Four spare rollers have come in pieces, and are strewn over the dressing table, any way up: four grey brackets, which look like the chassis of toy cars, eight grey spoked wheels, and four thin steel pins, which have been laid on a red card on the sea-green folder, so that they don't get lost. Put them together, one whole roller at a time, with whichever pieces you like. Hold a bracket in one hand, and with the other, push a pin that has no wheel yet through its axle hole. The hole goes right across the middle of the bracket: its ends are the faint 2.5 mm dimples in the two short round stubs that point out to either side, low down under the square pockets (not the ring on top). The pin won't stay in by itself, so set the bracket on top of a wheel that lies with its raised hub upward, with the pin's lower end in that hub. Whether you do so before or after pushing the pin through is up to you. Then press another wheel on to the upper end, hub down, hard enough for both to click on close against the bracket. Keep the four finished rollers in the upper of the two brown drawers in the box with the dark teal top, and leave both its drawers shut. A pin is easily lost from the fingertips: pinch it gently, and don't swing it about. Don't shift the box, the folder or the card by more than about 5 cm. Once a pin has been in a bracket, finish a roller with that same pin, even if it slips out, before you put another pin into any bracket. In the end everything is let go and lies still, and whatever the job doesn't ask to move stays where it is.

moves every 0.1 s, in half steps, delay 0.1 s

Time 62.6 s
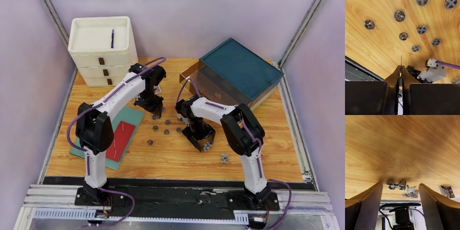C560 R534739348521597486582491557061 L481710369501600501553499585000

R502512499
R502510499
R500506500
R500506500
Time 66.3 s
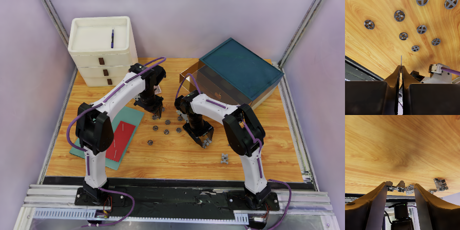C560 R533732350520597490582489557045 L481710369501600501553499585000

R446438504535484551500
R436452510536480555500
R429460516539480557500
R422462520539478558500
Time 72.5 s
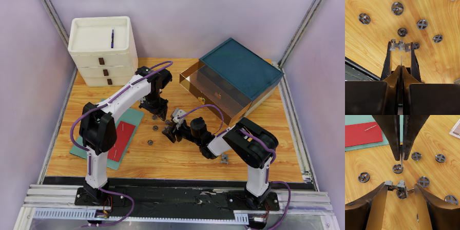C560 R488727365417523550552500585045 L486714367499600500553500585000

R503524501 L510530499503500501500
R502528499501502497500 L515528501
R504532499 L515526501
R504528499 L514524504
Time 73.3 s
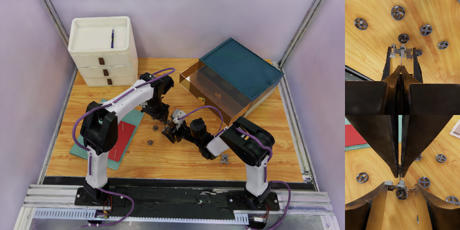C560 R488729366417522551552500585045 L487721367499600500554500584000

R508532497 L511516501
R506526498 L509512501
R506520498 L510504503
R506518500 L507502502
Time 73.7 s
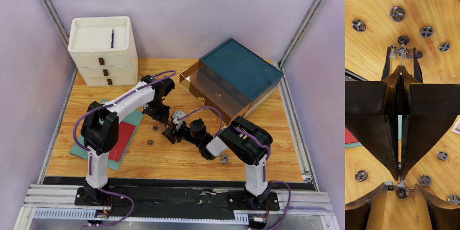C560 R488731366417523551552500585045 L487723366498600501554500584000

R506516500 L507502502
R508516499 L507502502
R508516497 L506502500
R507514495 L504502501
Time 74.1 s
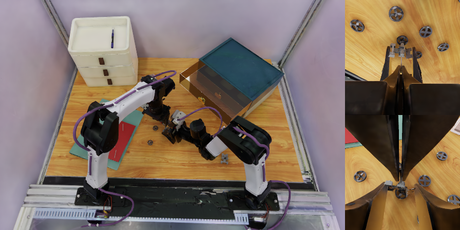C560 R488731366417522551552500585045 L488723367499600502553499585000

R506514494
R507514495
R507512495
R505510496
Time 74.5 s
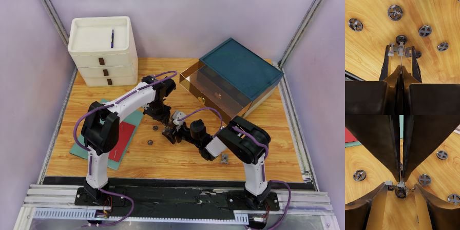C560 R488732366417523551552500585045 L488723367498600502553499585000

R503504497
hold
hold
hold
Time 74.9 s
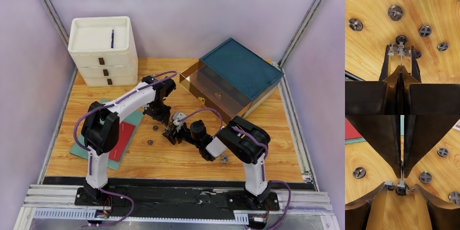C560 R489732366417523551552500585045 L488723367498600502553499585000

L500504500
L500508500
L500512500
L502514499
L502510499
L503506501
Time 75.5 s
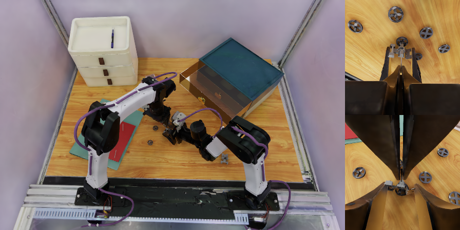C560 R489733366417524551552500585045 L488725366498600502553499585000

hold
hold
hold
R498498501
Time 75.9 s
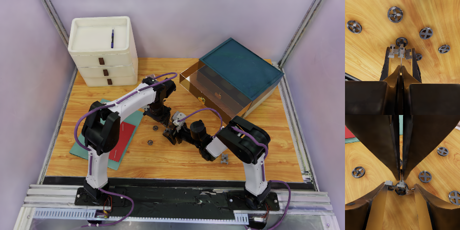C560 R489733366418524551553500585045 L489725367498600502553499585000

R497498499 L503502501
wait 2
R498496501
R496496501
R498496501
R498496501
R496496501
R496496501
R498496501
R498496501
R498496501
R498496501
R498496501
R496496501
R496496501 L503498501
R496496501 L503498501
R496496501 L503498501
R496496501
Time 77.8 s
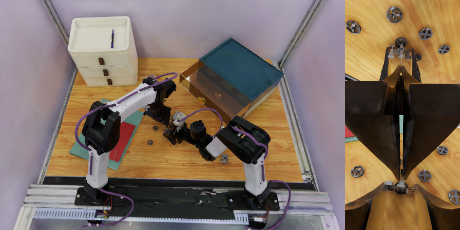C560 R489733366418525552553500585045 L489725367498600502553499585000

R496496501
R496496501
R496496501
R496496501
hold
L502496499
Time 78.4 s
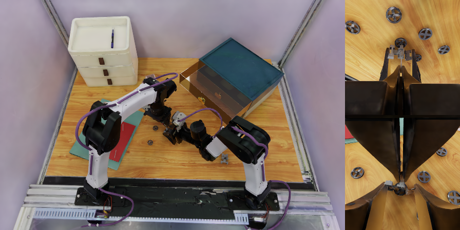C560 R489733366418524552553499585045 L489726367498600502553499585000

L502494499
L502496499
L502496499
L503496501
L500502500
L500508500
R499504498 L499514498
R499506498 L499520496
R499506496 L499520496
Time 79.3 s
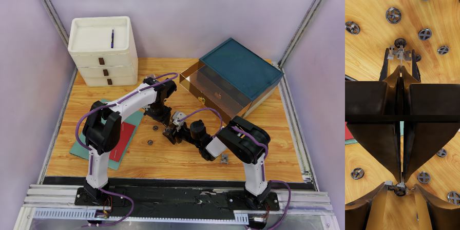C560 R489732366418524552553499585045 L489726367498600502553499585000

R499508496 L499524496
R501510496 L498526494
R501510496 L498524494
R501508496 L498520494
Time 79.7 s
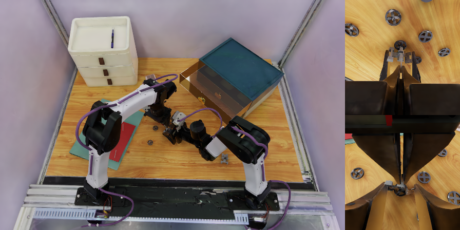C560 R489733366418524552553499585045 L489728367498600503553499585000

R501506496 L499514496
R501506496 L499514496
R501506497 L499510496
R501502497 L499508496
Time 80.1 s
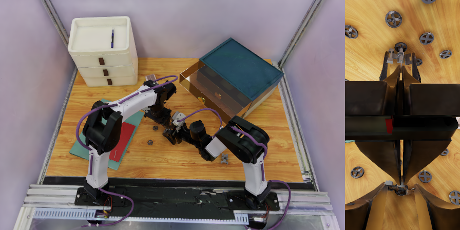C560 R489734366418524552553499585045 L489729367498600503553499585000

hold
hold
hold
hold
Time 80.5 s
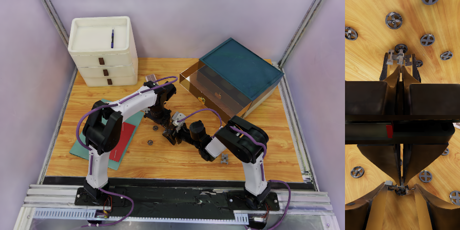C560 R489734366418524552553499585045 L489730367498600503553499585000

L499498498498500501514
L497500499498500501512
L497500499498500501510
R503508497 L496500499
R505512496 L496500501
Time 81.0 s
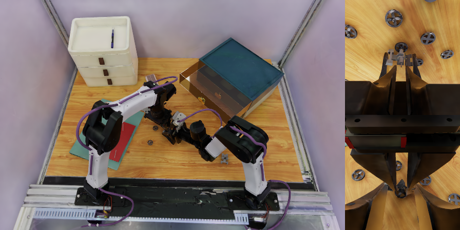C560 R488732366417522552553499585045 L489730366499600502553499585013

R505512496 L496500501
R505512496 L497500503
R505512496 L497500503
R505512496 L497488503
R503510497 L496476501
R502508499 L493462505
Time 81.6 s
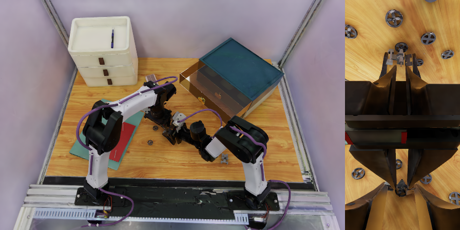C560 R489733366418523552553499585045 L489729366499600501553499585013

R499506503 L489454506
R499504503 L485460524501510502526
R499504503 L483468542501520502526
R499504503 L489498559500534500519
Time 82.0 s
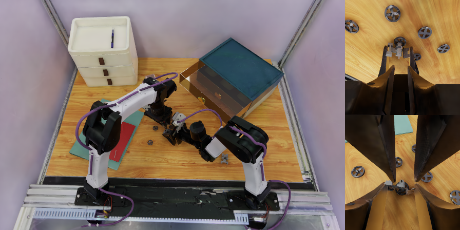C560 R489734365418524552553499585045 L490724369500600503555498583037

R499502503 L496530561496544501500
R499504503 L497536535495538504500
R499502503 L502538523496540501500
L501530516497538499500
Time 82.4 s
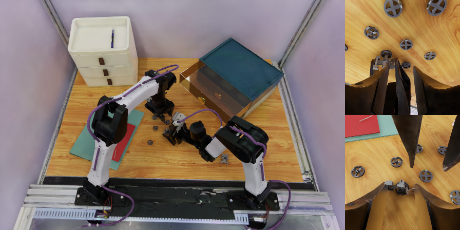C560 R489734365418524552553499585045 L489730377498600500568501574038

L505524526501536496500
L505518526502528495500
L500522519502518495500
L501516515504510494500
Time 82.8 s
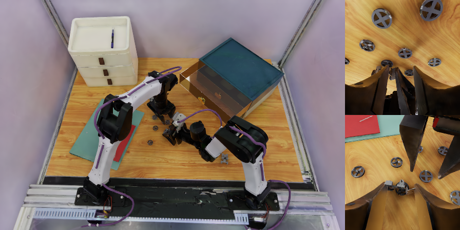C560 R489734366418523552553499585045 L489735378498600498577503563038

L503516516504506494500
L501520510
L498522507
L498526505
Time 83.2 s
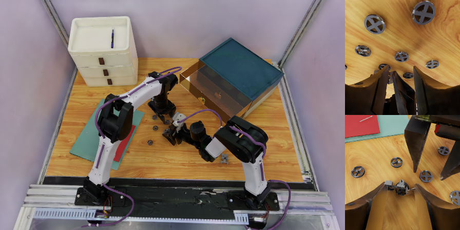C560 R489734366418523552553499585045 L490736380500600501579500562038

L497526503
L497526503
L497520503
L498514505
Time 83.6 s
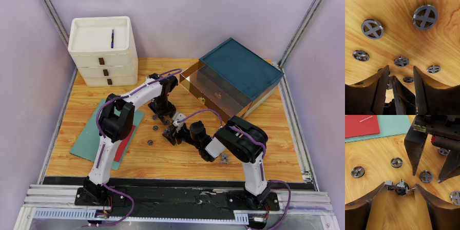C560 R489734366418523552553499585045 L490739379499600500579500562038

L498510505
L495508504
L495508504
L495508504
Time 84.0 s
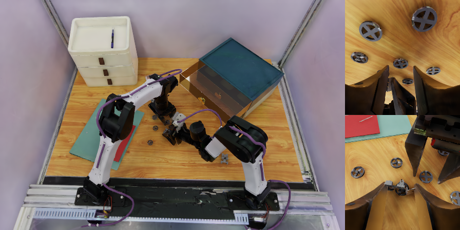C560 R488734366418523552553499585045 L490739380500600501579500562038

L496506501
L498504501
hold
hold
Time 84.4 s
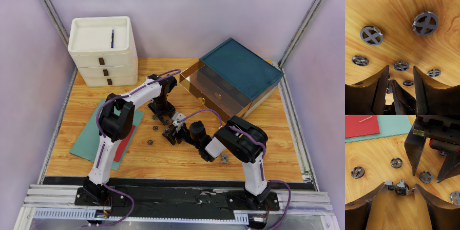C560 R488734366418523552553499585045 L490740380500600500579500561038

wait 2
L499502503
L499504504
L499504504
L499504504
L499500504
L499496504
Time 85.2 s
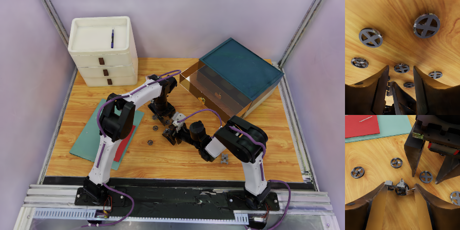C560 R488734366418523552553499585045 L490741380500600500579500561038

L499496504
L499496504
L499496504
L499496504
L501496504
L501496502
L503496501
L503496501
L503496501
L503496501
L501496502502500499494
L503496501502500499494
L501498502502500499488
L501498502502500499488
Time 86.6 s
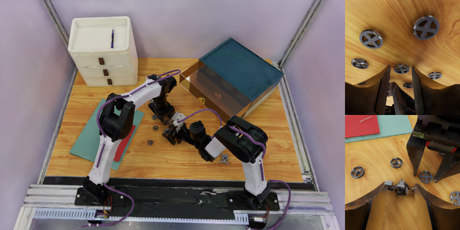C560 R488734366418523552553499585045 L489741380500600500579500561031

L503498501502500499488
L501498502501500502488
L500498500501500502488
L500498500501500502494
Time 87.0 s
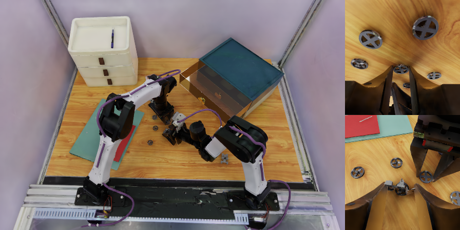C560 R488734366418523552553499585045 L490741381501600500579499561024

L500498500501500502494
L500476500501500502494
L498452501501500502504
L495420491500496500500
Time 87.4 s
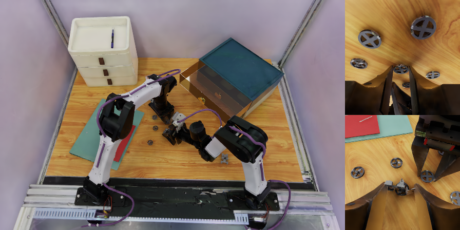C560 R488734366418523552553499585045 L490739382501600501579498561024

L488398477498494501500
L481408456496478501500
L480416448498464501500
L478438442500452500500
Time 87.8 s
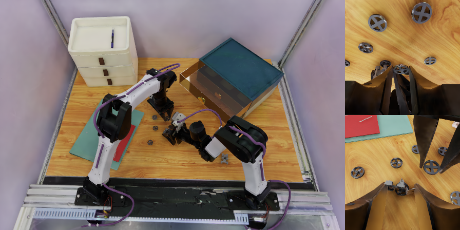C560 R488734366418523552553499585045 L489728380501600502575498566024

L478464438496450501500
L487484450496460501500
L498496463498466501500
L504500469500474500500
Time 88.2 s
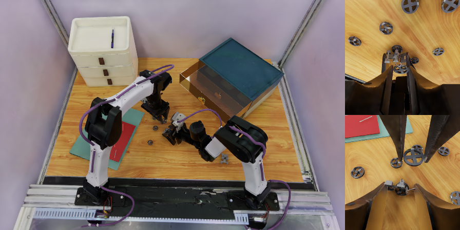C560 R488734366418523552553499585045 L485725372500600499561501579024

L507500470502476499500
L507494478504482499500
L510492486505488496500
L511496490505492496500
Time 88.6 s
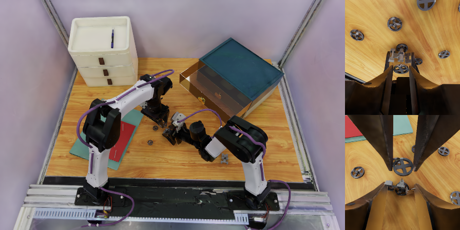C560 R488734366418523552553499585045 L486726369499600499555502584024

L513502487504494499500
L514504485
L513502487
L507500489
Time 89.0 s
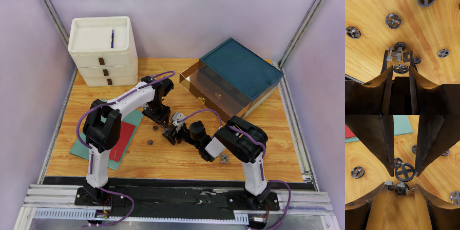C560 R488734366418523552553499585045 L488727368500600500554500584024

L501498491
L499498490
L499498490
L499498490
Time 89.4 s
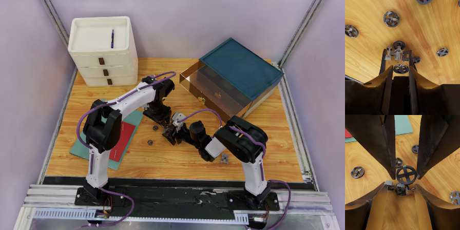C560 R488734366418523552553499585045 L488727368500600500553500585024

L499496492
L501492496
L502492499
L500496500
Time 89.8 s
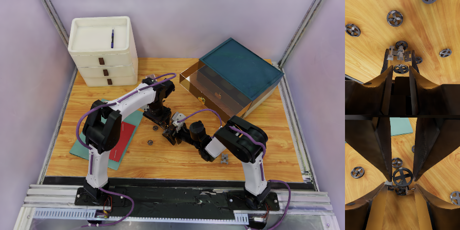C560 R488734366418523552553499585045 L488727367500600500553500585024

hold
hold
hold
hold
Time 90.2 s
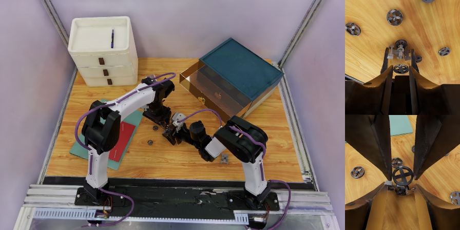C560 R488734366418523552553499585045 L488727367500600501552500585024

hold
L498506501
L496512499
L496512499
L496508501
L499502504
L499500504
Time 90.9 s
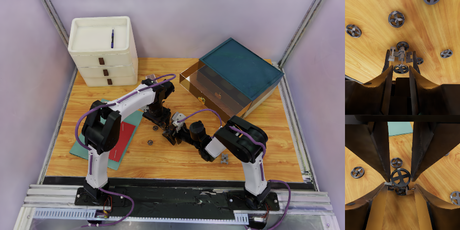C560 R488734366418523552553499585045 L488728367500600500552500585024

L499500503
L499500503
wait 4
L499504503
L499508503
L501512502
L500516500
L499520496
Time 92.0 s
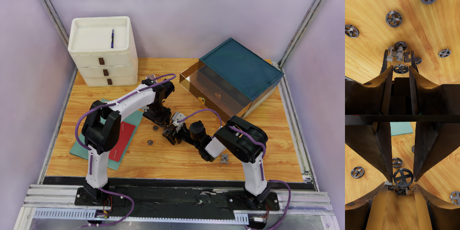C560 R488734366418523552553499585045 L488728367500600501552499585024

L497524497
L499524496
L501524497
L501526497
